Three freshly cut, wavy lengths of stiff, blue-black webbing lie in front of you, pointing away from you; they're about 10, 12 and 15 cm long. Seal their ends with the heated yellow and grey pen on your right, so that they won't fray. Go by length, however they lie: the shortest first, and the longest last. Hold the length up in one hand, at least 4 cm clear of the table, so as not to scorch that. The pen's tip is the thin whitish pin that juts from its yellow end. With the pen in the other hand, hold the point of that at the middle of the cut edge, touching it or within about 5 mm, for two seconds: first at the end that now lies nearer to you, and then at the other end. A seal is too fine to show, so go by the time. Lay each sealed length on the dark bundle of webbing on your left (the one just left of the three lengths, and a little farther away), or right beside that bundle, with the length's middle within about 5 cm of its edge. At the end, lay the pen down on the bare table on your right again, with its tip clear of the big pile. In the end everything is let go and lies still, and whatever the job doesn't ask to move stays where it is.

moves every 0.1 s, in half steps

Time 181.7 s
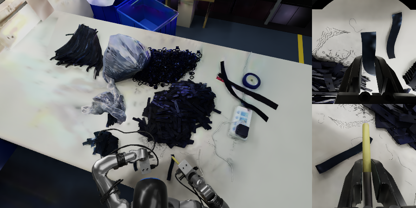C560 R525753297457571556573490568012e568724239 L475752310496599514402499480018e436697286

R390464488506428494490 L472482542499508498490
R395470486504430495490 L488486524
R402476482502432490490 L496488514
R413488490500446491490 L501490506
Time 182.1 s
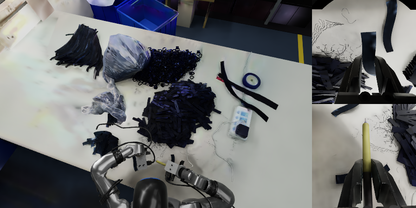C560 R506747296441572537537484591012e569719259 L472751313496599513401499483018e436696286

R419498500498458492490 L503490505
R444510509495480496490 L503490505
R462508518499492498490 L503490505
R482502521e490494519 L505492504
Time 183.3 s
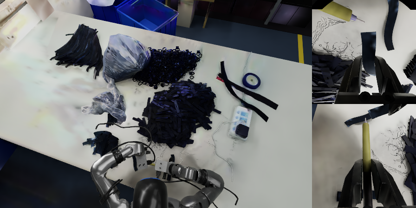C560 R496748297438574527524485596012e562720272 L472750314497599514401500483018e436696286

R500498504
hold
hold
hold
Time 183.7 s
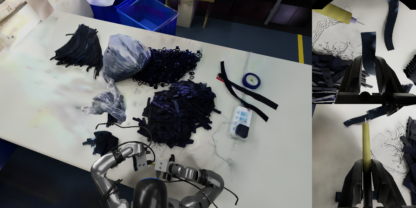C560 R496748297438574528524485596012e562720272 L472750314497599514401500483018e436696286

hold
hold
R494502506
R489506513
R490506510
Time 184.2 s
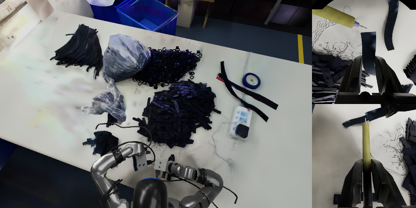C560 R495749298438574528524484596012e561720273 L472750314497599514401500483018e436696286

R496504505
hold
hold
hold
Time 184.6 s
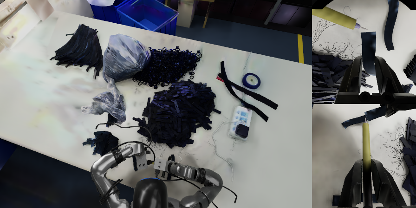C560 R495749298438574528524484596012e561721274 L472750314497599514401500483018e436696286

hold
hold
hold
hold
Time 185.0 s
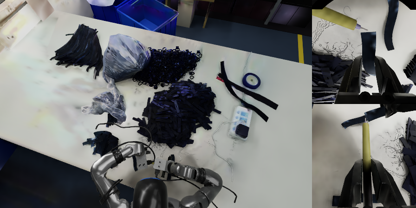C560 R495749299438574528524484596012e561721274 L472750314497599514401500483018e436696286

hold
hold
hold
hold
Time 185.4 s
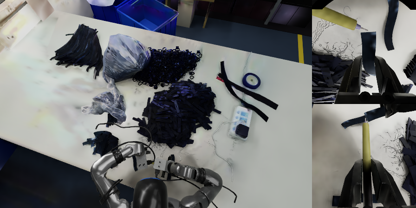C560 R495749299438574528524484596012e561721274 L472750314497599514401500483018e436696286

hold
hold
hold
hold
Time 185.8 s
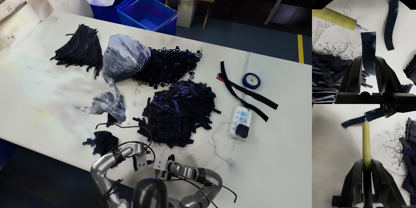C560 R495749299438574528524484596012e561721274 L472750314497599514401500483018e436696286

hold
hold
hold
hold
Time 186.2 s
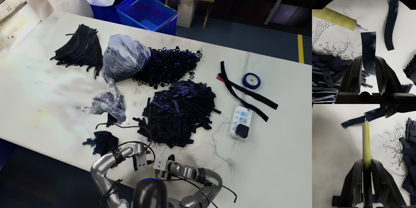C560 R495749299438574528524484596012e561721274 L472750314497599514401500483018e436696286

hold
hold
hold
hold
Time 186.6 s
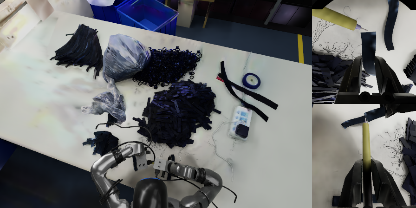C560 R494749299438574528524484596012e561720273 L472750314497599514401500483018e436696285

R513494495500492500490 L498502492500512500490
R526488489500486500490 L498502483500522500490
R538484507500476500490 L497502472502540499490
R534484525501466502490 L496502463504550500490
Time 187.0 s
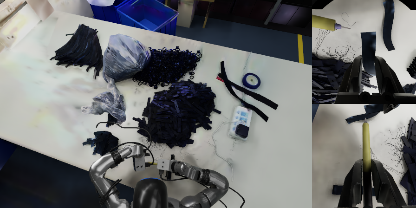C560 R499747298436574520515486598012e565715271 L472749311500599514400501496018e434695284

R527486547501462502490 L496502459504556500490
R518488556503462501490 L499504455504558500490
R501496558503462501490 L499506455503558501490
R491504559502464499490 L497506456503558501490
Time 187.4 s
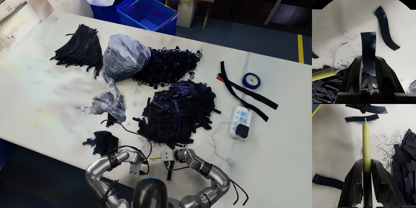C560 R500745308431573506493485599012e565711274 L472749305506598517404501529018e430695281

R487512561499464498490 L496506454503558501490
R493516563500464496490 L494508454503556501490
R488522542500468496490 L495508457501552502490
R483524520501472497490 L495508460501546502490
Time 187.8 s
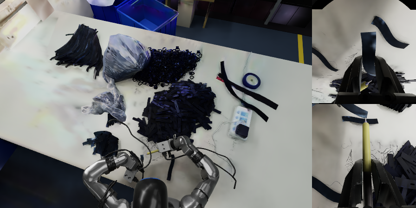C560 R496747316432572492472484595012e556714282 L472749299512598516418500557018e428695279

R484518495501484497490 L495506473498530501490
R483508484502492499490 L494506485498514501490
R491500487 L498506492
R495498491 L497506495
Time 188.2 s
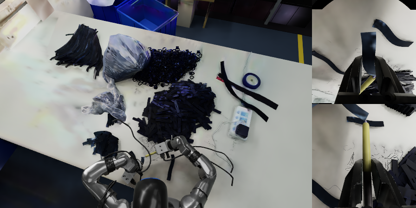C560 R494749314433573488467484593012e554715284 L471749297513598515424500565018e427695279

L497508495
L497506495e498512501
L498506496
hold
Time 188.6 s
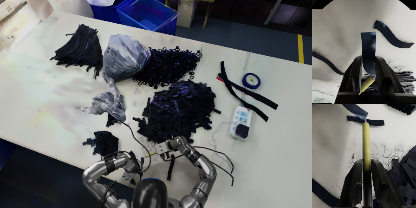C560 R494749314433574488467485593012e554715284 L471750297513598515424500565018e427696279

hold
hold
hold
hold
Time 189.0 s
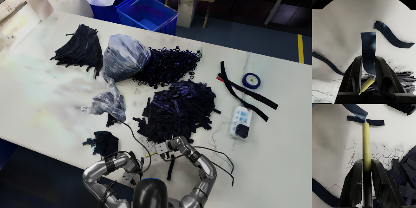C560 R494749314433574488467485593012e554715283 L471750296513598514424500565018e427696279

hold
hold
hold
hold
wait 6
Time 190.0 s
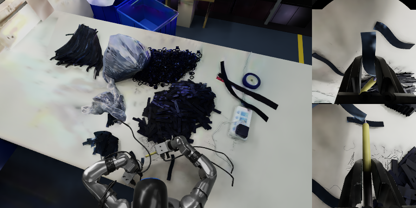C560 R494748314432573488466484593012e554715283 L471750296513598514424501565018e427696279

hold
R504506503
R504506503
R504506503
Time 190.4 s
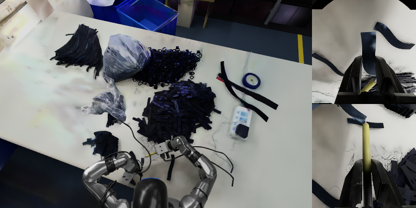C560 R493748314432573488466484593012e554715283 L471750296513598514424501565018e427696279

R503506501
hold
hold
hold
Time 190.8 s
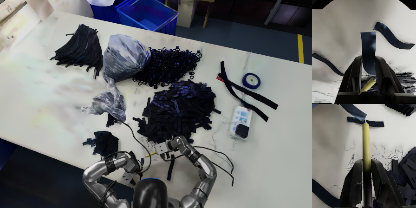C560 R494749314433573488467485593012e554715283 L471750296513598514424501565018e427696279

hold
hold
hold
hold
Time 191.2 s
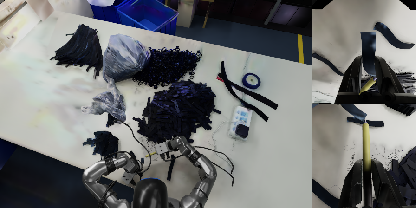C560 R494749314433573488467485593012e554715283 L471750296513598514424501565018e427696279

hold
hold
hold
R510498506 L483502507500496500490
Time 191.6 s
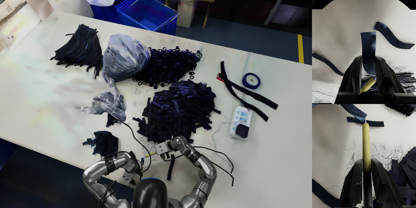C560 R494749314433573488467484593012e554715283 L471750296513598514424501565018e427696279

R520498512 L468502512500490500490
R536496513500514500490 L429508529502480499490
R545494512500530500490 L403512538500474500490
R542494498500546500490 L379516549501468502490
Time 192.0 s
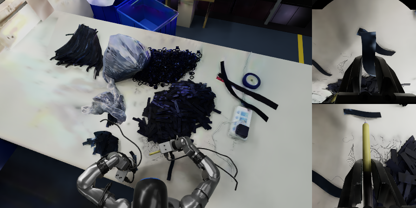C560 R500749316433574496477484596012e558714280 L459752301512598515416502555018e422697272

R527490486499552503490 L373514551501466502490
R520490478499558503490 L366514555504464503490
R516490475499558503490 L363514557504464503490
R516492475500554500490 L364518556504464503490
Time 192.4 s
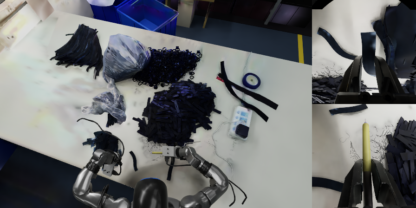C560 R504748313434573518510485598012e565713272 L438755309510598518407503536018e419698267

R518492479500550500490 L363524553502464504490
R516494483500542500490 L393542541500474504490
R515496485500536500490 L420558529501486506490
R513498491499526498490 L452556512500494504490
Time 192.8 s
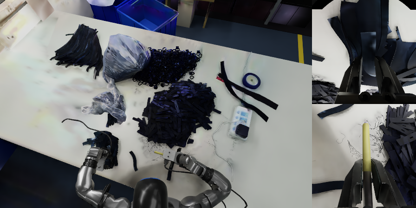C560 R507748310441573534534484593012e567715268 L422762316507598520403502523018e420702270

R509500491499518498490 L472542506
R507502496499510498490e497514495 L485524501499498503514
R504504495 L490512498499500503514
R504502500 L491504496499500503512
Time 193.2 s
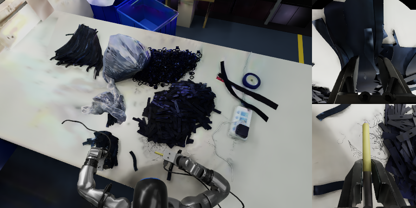C560 R507747309442573536539485591012e567717268 L420765317506598521403502523030e421704271

R505502502 L491504496
R504504500 L491504496
L493504495
L494502497
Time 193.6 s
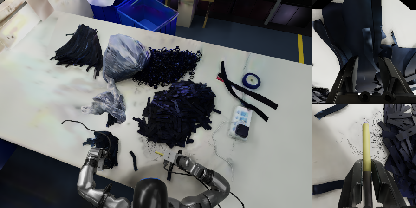C560 R507748309443574537539485591012e567717268 L420766317506598520403501523031e420704271

L496502497
L496502497
hold
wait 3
L500482500
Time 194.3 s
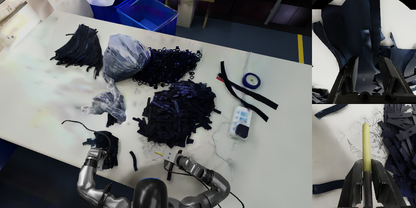C560 R507748309443574537539485591012e567717268 L419766317505598520403501523031e420703270

L500464500
L534448491498494501505
L571446480496488500505
L619466469493482495510
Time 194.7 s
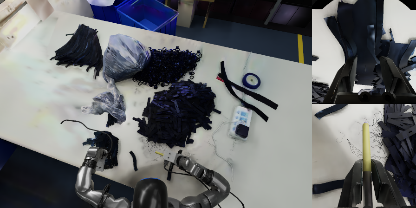C560 R507748309443574537539485591012e567717268 L423759315500598520401496516036e420701270

L647484465494480492508
L658500461493478490511
L656508456491474491508
L632508459490476494509
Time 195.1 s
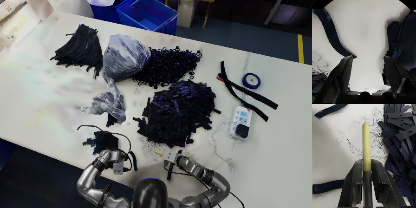C560 R508748309443574537539485591012e567717268 L448759309499598518400498504049e421702272

L610506464491478496505
L577504475494484497505
L554500483496490497500
L528498489498494496500
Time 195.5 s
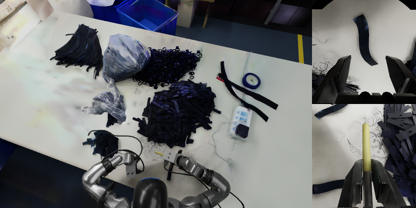C560 R508748309443574537539485591012e567717268 L459760306498599515400499495055e424705276

L517498493
L509498495
L507498496
L507498496
L507498496
